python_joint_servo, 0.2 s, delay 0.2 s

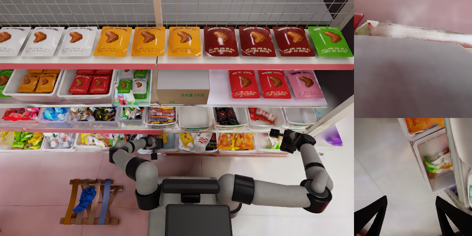R joints -76 94 -86 -90 11 5 -56, 301 -535 540, 11 -4 -99, 91 -39 12, 69. L joints -44 38 -86 -70 -75 -14 -29, 406 226 225, 28 5 -96, -12 99 2, 88. Camera -106 33 1592, 47 2 -88, 2 -100 -1
right.servo_j([-1.321, 1.638, -1.500, -1.565, 0.200, 0.092, -0.970])
right.gripper.move(0.069)
left.servo_j([-0.772, 0.657, -1.498, -1.220, -1.316, -0.238, -0.501])
left.gripper.move(0.088)

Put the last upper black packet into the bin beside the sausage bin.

right.gripper.move(0.070)
left.servo_j([-0.749, 0.625, -1.475, -1.161, -1.328, -0.261, -0.475])
left.gripper.move(0.090)
